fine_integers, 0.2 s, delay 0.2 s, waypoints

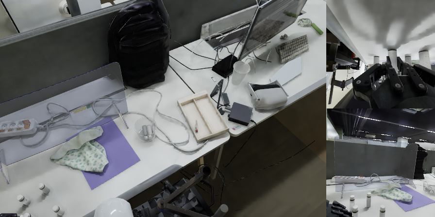R 352 290 33, 12 -84 -53, 99 14 0, 22. Camera -114 -67 1078, 51 -32 -80, -53 -85 0
35157,29042,3323,14762,17010,-8172,2190

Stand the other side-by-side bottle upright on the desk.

35092,29022,3463,14817,17044,-8159,5425
